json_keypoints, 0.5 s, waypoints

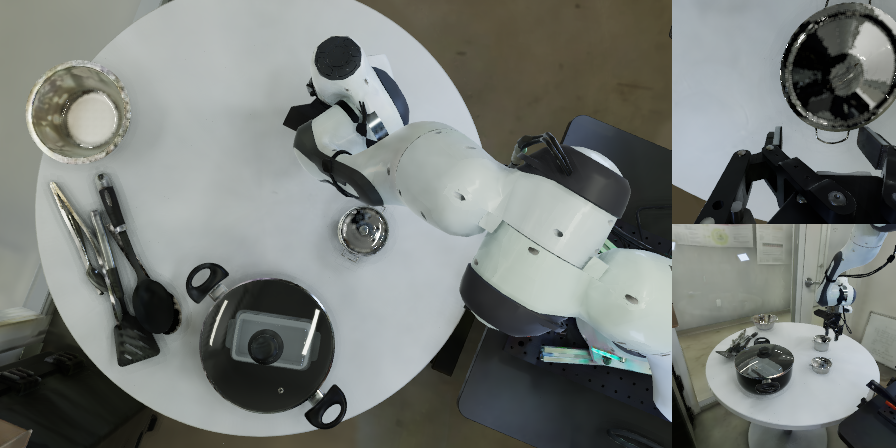R 589 -171 64, -3 0 -100, 99 -14 -3, 74. Camera 486 94 1393, 3 -4 -100, -93 -38 -1
{"arm": {"points": [592.3, -170.5, 183.6, 542.3, -164.2, 65.0, 635.5, -177.1, 62.3]}}

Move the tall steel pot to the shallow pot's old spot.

{"arm": {"points": [600.0, -175.7, 173.0, 572.9, -172.0, 53.1, 626.4, -179.8, 53.0]}}
